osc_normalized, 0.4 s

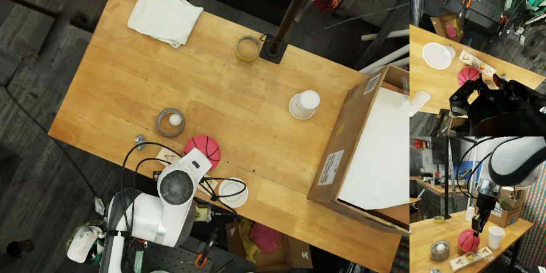R 381 74 170, 8 8 -99, -36 93 5, 34. Camera 368 -11 1361, 12 5 -99, 39 -92 0

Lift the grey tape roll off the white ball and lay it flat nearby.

[0.179, 0.220, -0.056, -0.045, 0.027, 0.213, 0.17]
